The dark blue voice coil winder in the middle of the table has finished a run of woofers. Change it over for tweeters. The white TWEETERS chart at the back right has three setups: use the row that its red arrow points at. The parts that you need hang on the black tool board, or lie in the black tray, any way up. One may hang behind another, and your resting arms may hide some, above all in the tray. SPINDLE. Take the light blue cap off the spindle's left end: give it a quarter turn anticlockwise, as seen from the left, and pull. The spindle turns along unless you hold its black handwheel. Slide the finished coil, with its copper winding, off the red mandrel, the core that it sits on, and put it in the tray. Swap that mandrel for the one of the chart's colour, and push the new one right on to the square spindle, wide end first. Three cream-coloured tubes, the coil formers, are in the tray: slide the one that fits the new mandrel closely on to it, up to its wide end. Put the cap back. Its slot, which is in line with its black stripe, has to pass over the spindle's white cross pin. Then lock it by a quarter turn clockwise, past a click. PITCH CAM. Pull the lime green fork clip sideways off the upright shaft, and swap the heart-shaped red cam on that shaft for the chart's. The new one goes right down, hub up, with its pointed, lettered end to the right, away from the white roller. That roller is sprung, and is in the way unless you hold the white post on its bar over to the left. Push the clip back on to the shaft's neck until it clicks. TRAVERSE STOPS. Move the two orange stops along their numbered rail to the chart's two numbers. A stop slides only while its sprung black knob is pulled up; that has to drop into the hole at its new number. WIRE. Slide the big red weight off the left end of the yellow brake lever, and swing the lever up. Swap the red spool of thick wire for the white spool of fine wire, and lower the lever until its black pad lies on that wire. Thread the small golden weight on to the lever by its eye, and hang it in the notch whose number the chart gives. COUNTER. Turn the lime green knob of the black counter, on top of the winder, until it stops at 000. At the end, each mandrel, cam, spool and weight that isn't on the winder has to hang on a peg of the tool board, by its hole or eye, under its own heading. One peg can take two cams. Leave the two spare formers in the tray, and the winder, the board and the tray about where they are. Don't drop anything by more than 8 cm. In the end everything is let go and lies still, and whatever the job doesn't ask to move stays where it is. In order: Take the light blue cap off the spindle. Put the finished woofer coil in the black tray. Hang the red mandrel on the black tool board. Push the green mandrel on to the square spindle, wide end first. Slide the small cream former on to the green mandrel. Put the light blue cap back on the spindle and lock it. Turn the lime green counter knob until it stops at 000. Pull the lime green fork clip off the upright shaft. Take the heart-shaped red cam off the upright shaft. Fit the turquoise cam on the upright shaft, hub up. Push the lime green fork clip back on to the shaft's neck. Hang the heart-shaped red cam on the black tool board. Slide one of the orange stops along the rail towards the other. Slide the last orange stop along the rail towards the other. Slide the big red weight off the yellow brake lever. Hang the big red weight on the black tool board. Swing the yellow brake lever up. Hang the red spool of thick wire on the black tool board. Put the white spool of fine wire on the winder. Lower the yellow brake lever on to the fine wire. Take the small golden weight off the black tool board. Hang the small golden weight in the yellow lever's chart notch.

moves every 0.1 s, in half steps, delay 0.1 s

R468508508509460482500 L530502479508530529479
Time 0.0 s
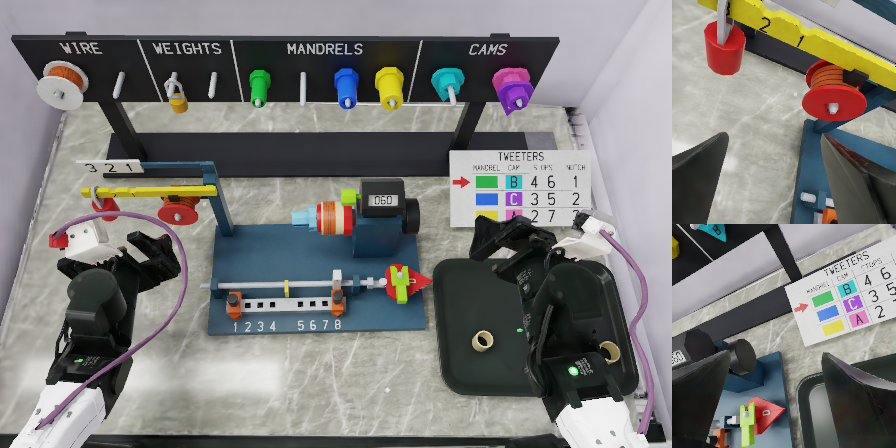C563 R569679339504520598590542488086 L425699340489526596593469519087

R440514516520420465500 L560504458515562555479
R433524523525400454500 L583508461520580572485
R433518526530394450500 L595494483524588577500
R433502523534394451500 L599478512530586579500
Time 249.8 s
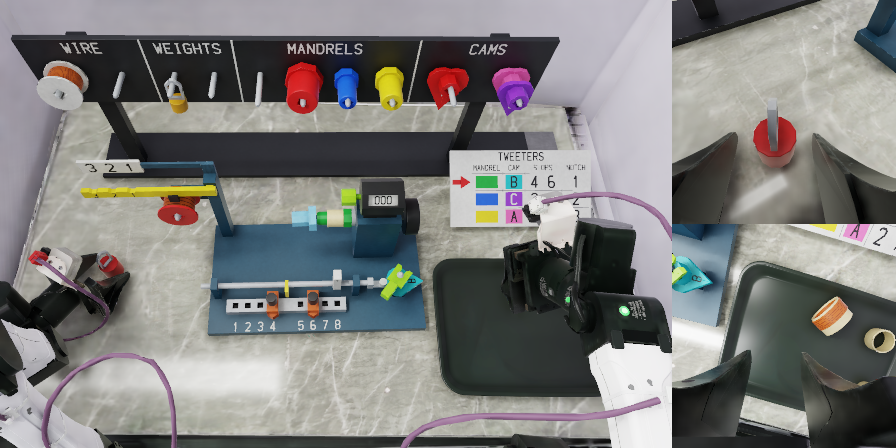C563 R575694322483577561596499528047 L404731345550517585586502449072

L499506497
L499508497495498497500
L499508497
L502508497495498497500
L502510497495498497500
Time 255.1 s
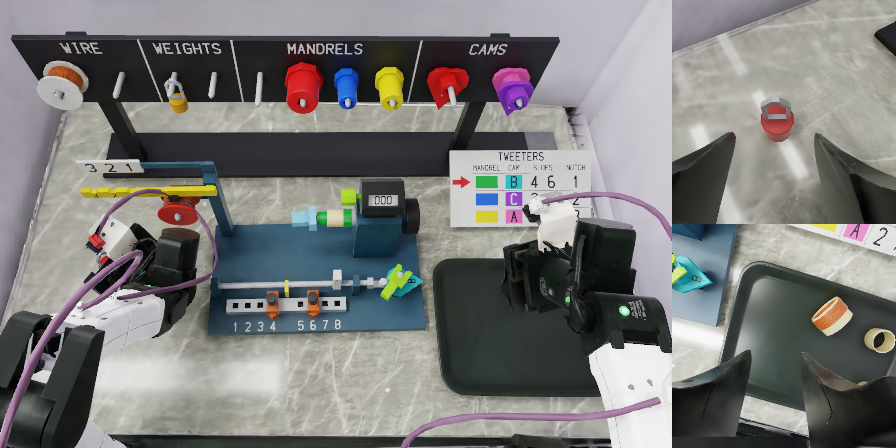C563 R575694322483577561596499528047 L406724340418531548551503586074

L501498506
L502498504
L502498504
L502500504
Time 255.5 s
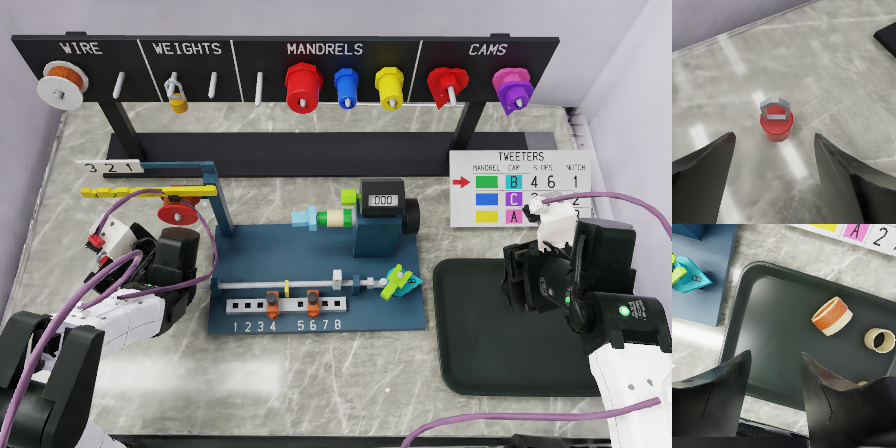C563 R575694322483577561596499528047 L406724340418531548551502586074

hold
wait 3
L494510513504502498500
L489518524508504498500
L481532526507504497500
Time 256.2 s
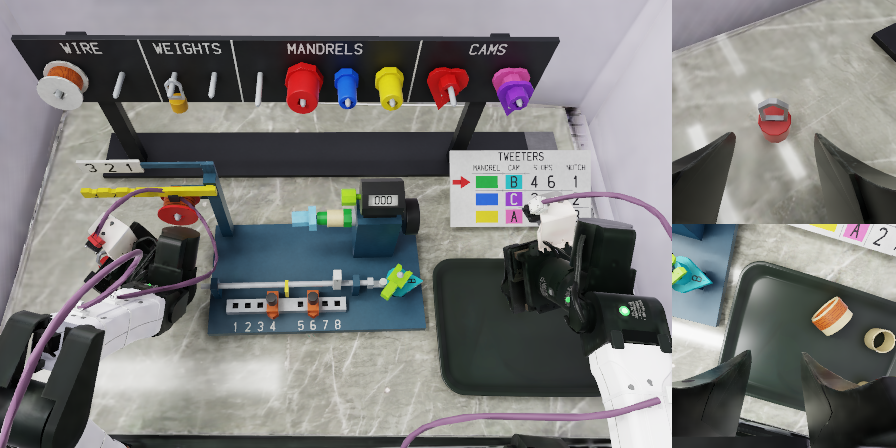C563 R575694322483577561596499528047 L406724341418531548551501586074

L477542521
L477544509498506499500
L479542503496506500500
L487534499494506498500
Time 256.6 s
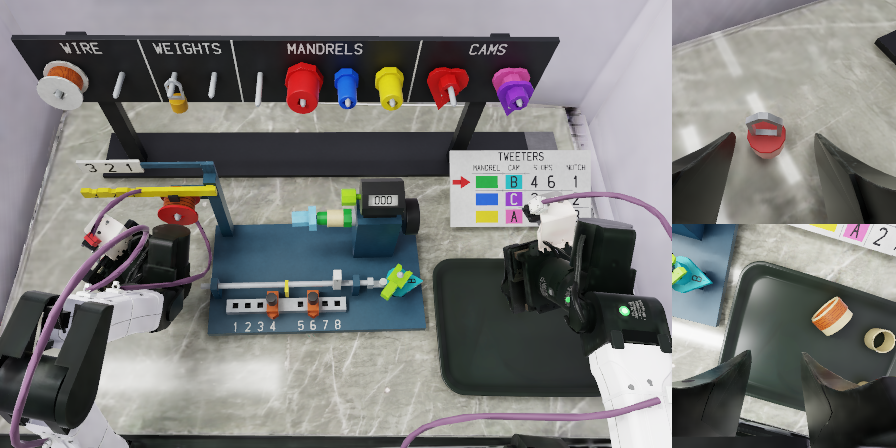C563 R575694322483577561596499528047 L402728344418530548550499587074

L491526496494504498500
L495520492494504498500
L498518492496506500500
L498516492496506500500
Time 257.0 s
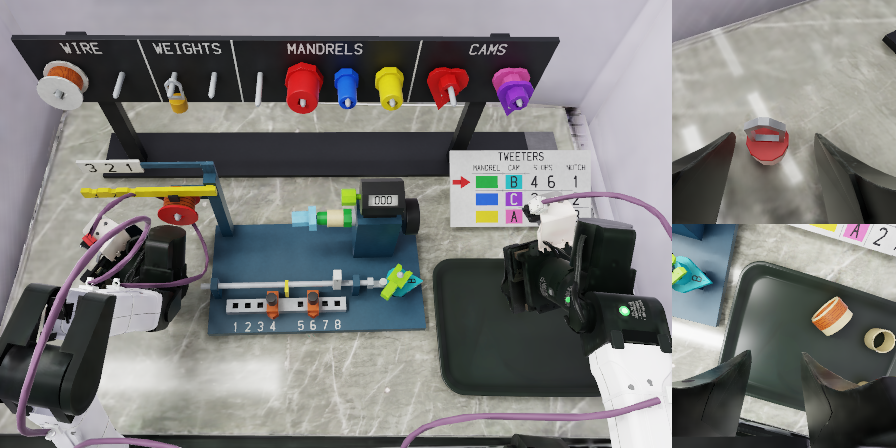C563 R575694322483577561596499528047 L401731345418530548550499587074

L498516492496504500500
L499516490493504500500
L499516490493504500500
L499514490494504498500
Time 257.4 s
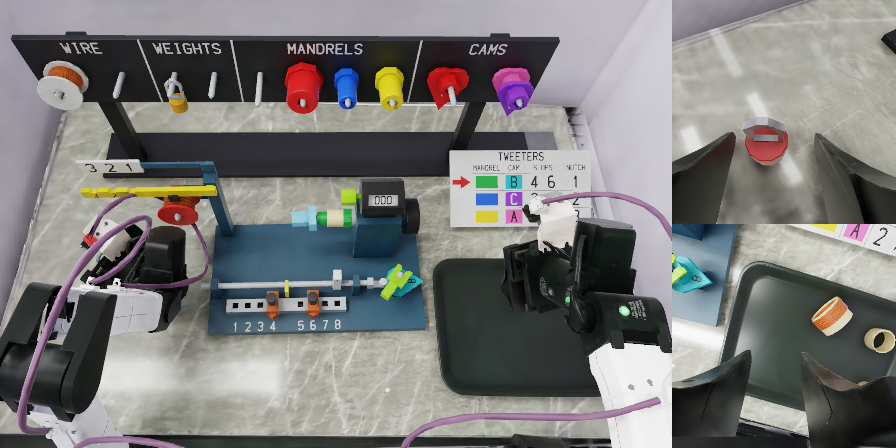C563 R575694322483577561596499528047 L401731345418530548551499586074

L500510493
L499504497
hold
hold
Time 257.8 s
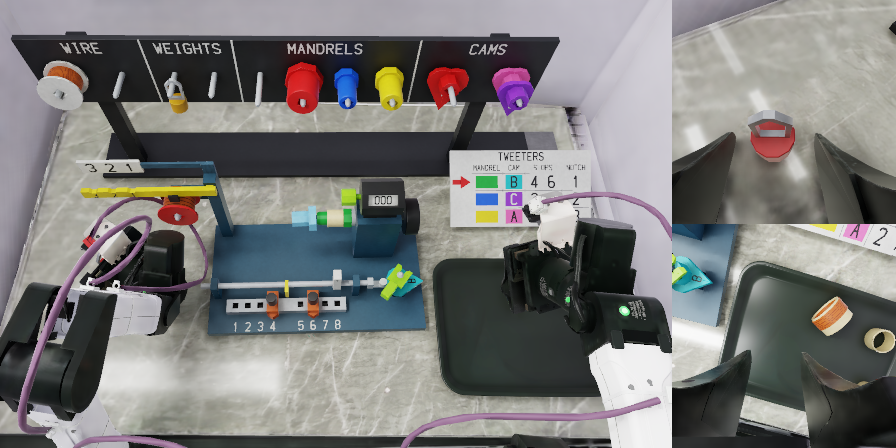C563 R575694322483577561596499528047 L400733344419532549552501585074

hold
hold
L500498500502500501460
L500498500502500501460
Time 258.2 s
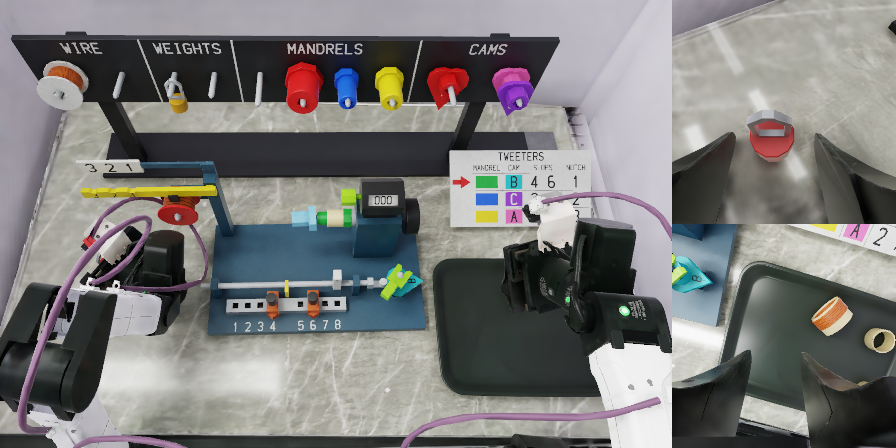C563 R575694322483577561596499528047 L400733344419532549552501585069

L499498502502500501460
L499496502502498501465
L501496503502498501467
L499496502502498501467
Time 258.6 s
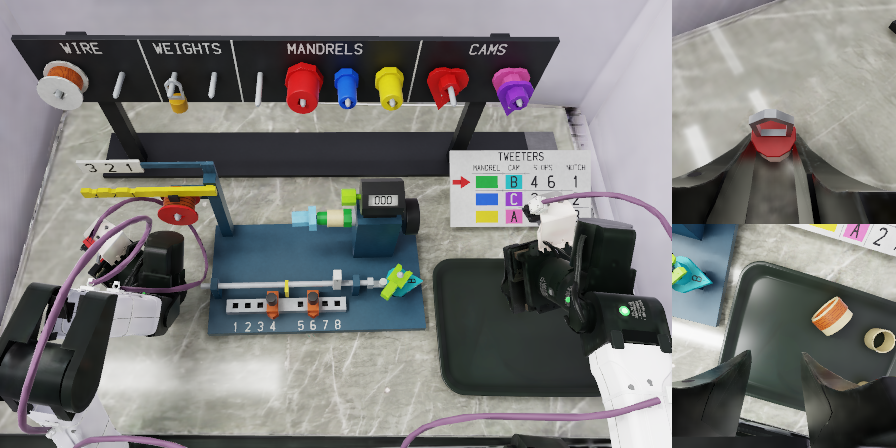C563 R575694322483577561596499528047 L400733344419532549552501585034

L499498502500498500467
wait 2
L498500499497500501490
L499502494494500501490
L498458503501498503490
L496414514508496503490
L499388509505496503490
L501364510508498503490
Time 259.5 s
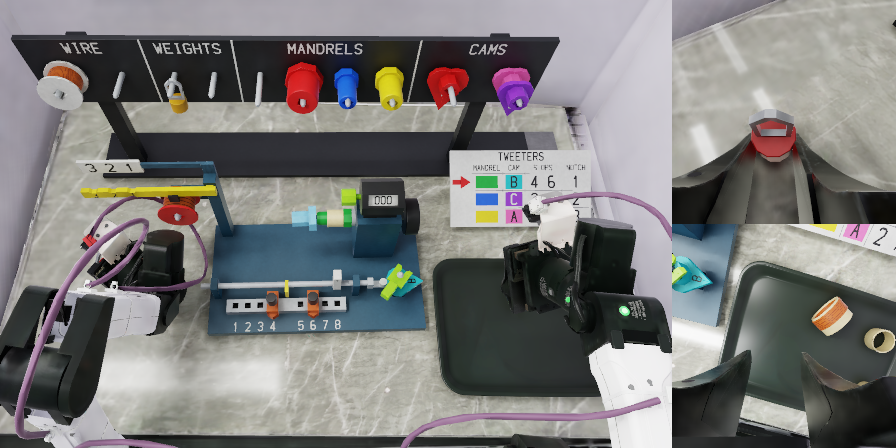C563 R575694322483577561596499528047 L400731343419533548552504585034

L514342500508506503490
L526334481502512504490
L535324475501520503490
L545314482503524502490
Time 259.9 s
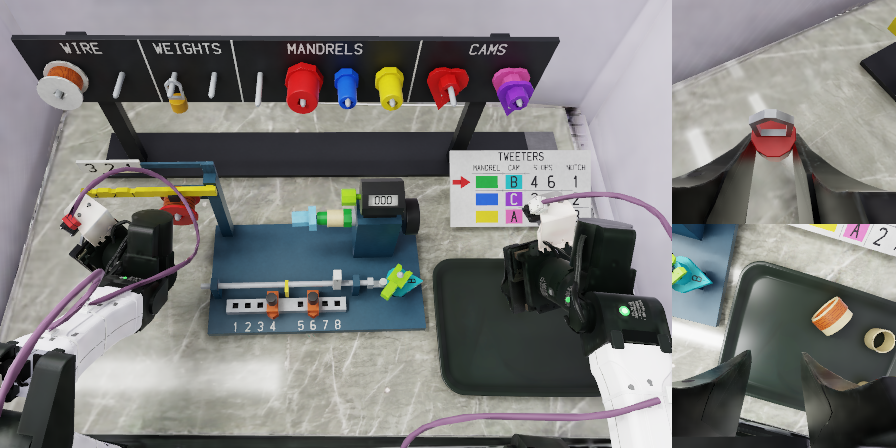C563 R575694322483577561596499528047 L402710343420531551554501584034

L557320496503532502490
L567332507503538502490
L583350523502548501490
L595356533502554501490
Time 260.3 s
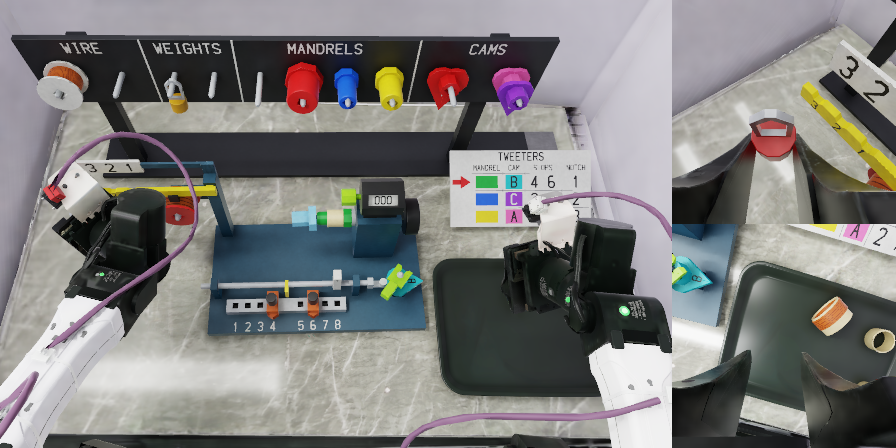C563 R575694322483577561596499528047 L410684343428529563566498575034

L609364549504562500490
L621366559506566502490
L627372568509570501490
L632380576509572501490
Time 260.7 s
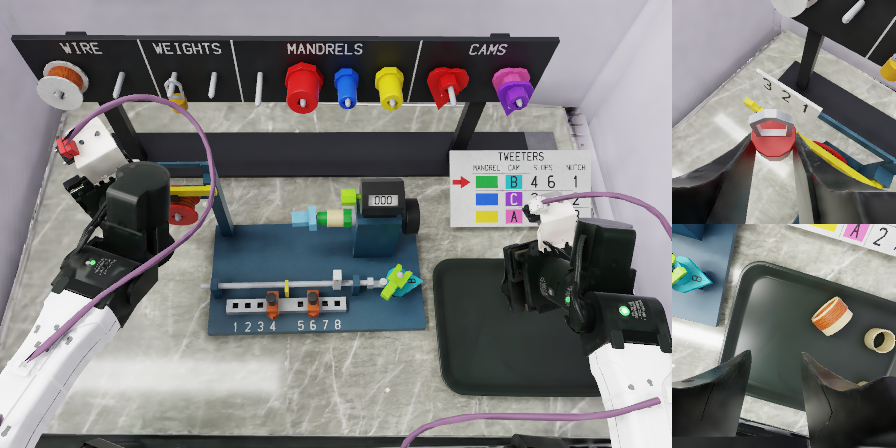C563 R575694322483577561596499528047 L425666350448528580583498555034

L633388581514570500490
L633390581520570499490
L624410585525564497490
L614422588529558495490
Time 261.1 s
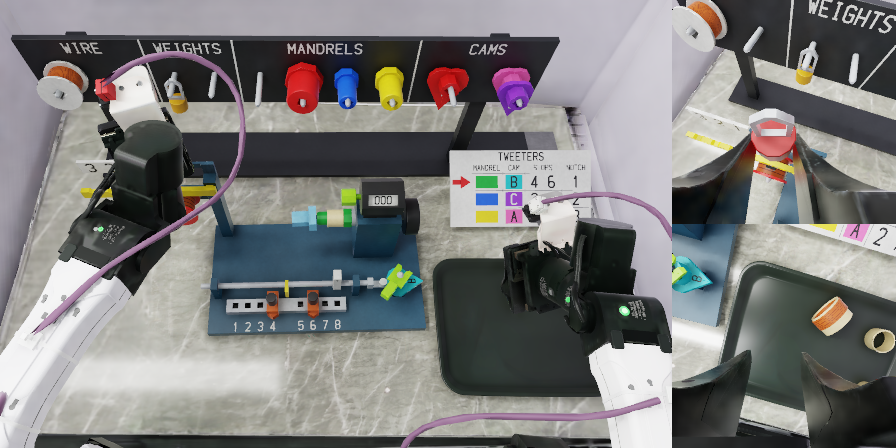C563 R575694322483577561596499528047 L441655362473528592596499528034

L595478592529548495490
L580520597527540496490
L560530580522532495490
L545532563517524496490
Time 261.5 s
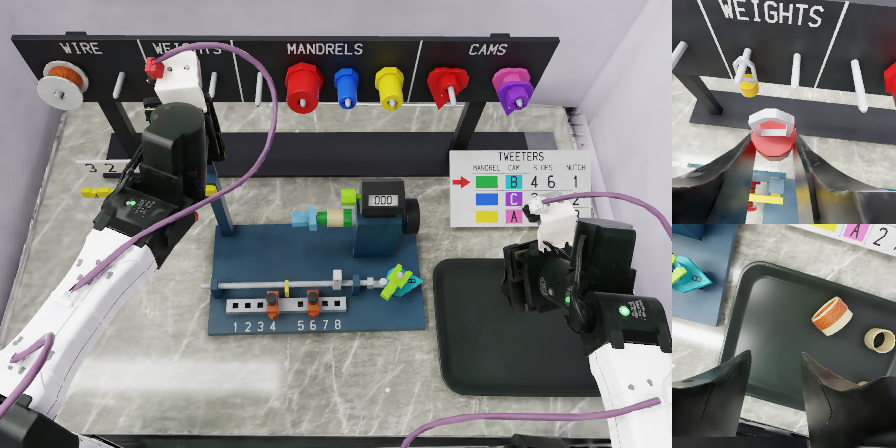C563 R575694322483577561596499528047 L454663374492529595600500508034

L527492558518518495490
L516450560522512492490
L509462549516510494490
L509480534509508497490
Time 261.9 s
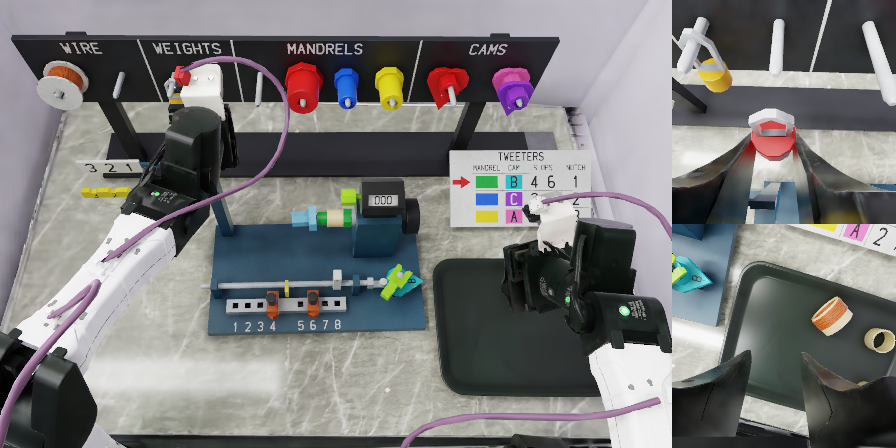C563 R575694322483577561596499528047 L456676381496535594600503503034

L511476516509508497490
L514466511512508496490
L514456511514508493490
L513450513516508494490
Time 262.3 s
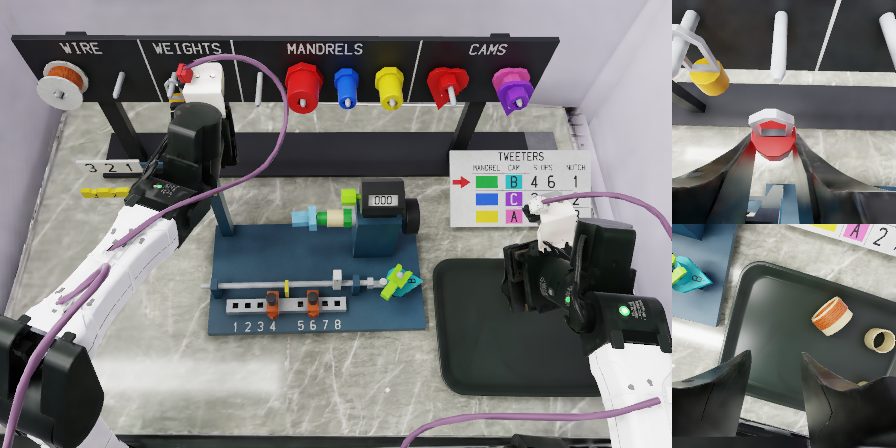C563 R575694322483577561596499528047 L455679383496538592600504502034

L513450513517508492490
L513450513517506492490
L510450514519504493490
L508450513518504495490
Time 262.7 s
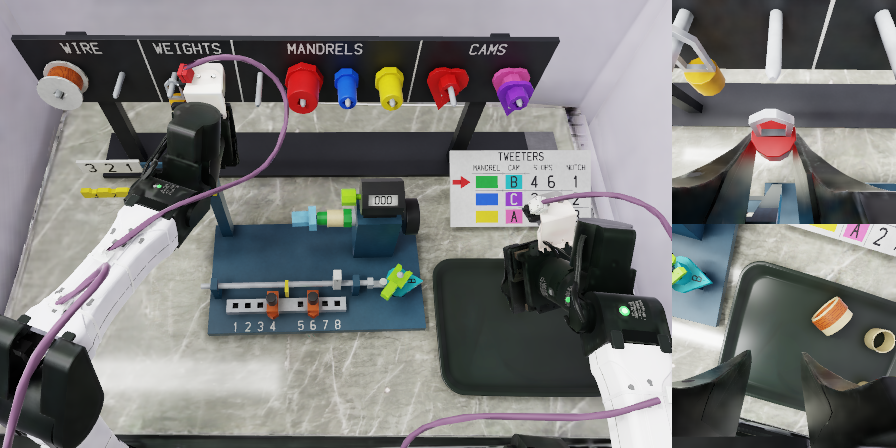C563 R575694322483577561596499528047 L456679383498538592600503501034

L507452512516502494490
L505460508512502496490
L502468504509500497490
L499476502506500499490
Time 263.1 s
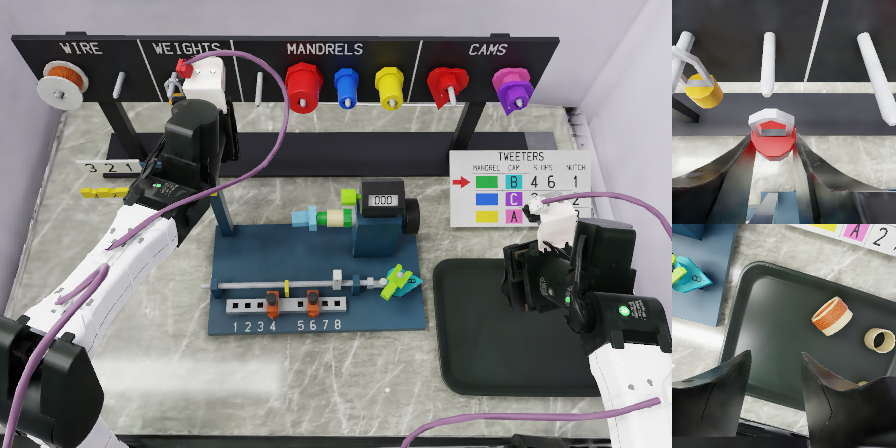C563 R575694322483577561596499528047 L457676384501534594600501499034

L498486499
L498492496
L498496496
L497498493
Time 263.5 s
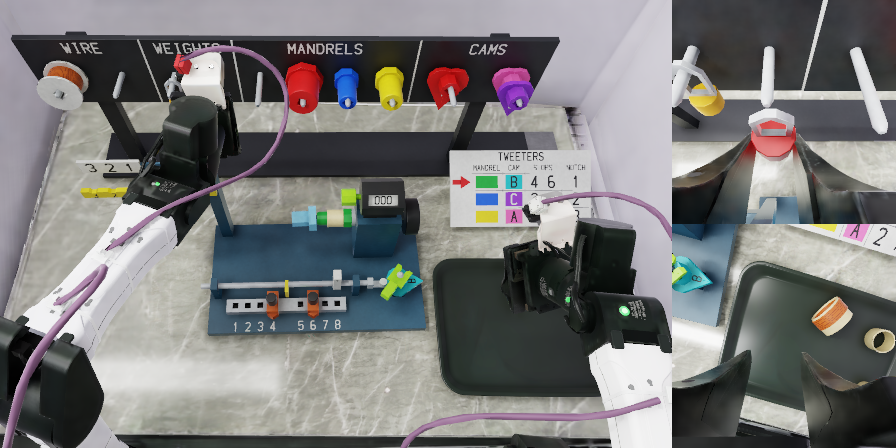C563 R575694322483577561596499528047 L457674385501532595600501499034

L497498493
L499498494
L498500496
L499506497
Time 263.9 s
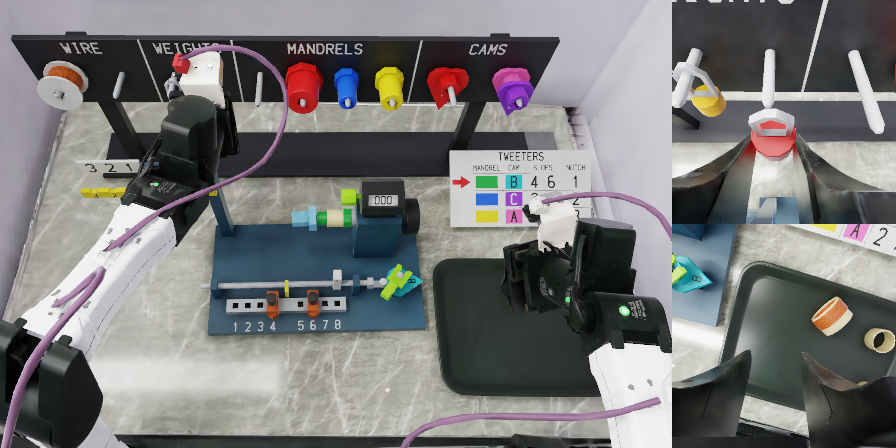C563 R575694322483577561596499528047 L457673385501531595600500499034

L499510497
L499510497
L498508499
L498508499
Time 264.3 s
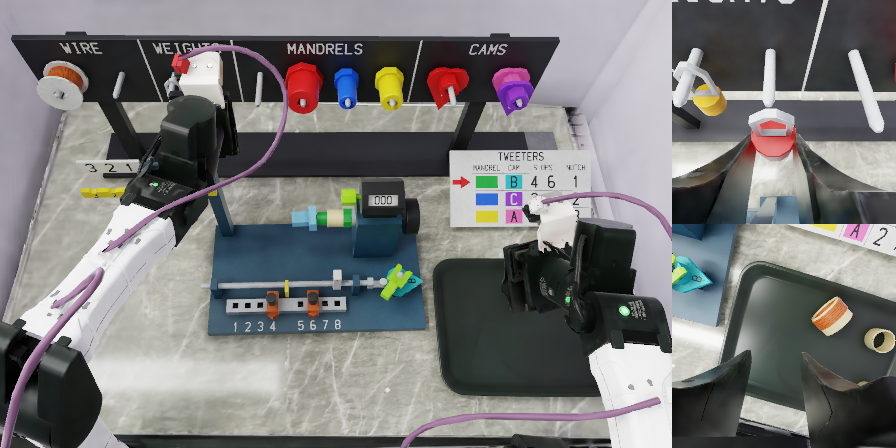C563 R575694322483577561596499528047 L457673384501531595600500499034

L500506500
L500504500
hold
L498504506
L497504512
L496502517
L496502521
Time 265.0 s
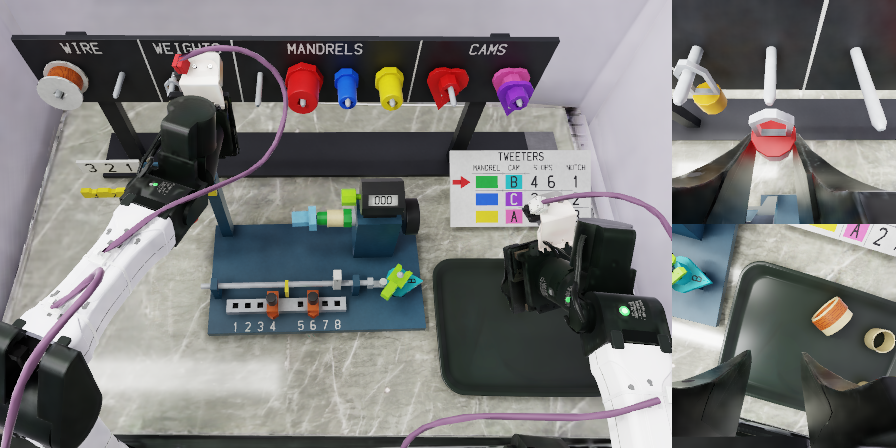C563 R575694322483577561596499528047 L457673384501532595600501499034

L499506521
L502516518
L506526516
L506526516
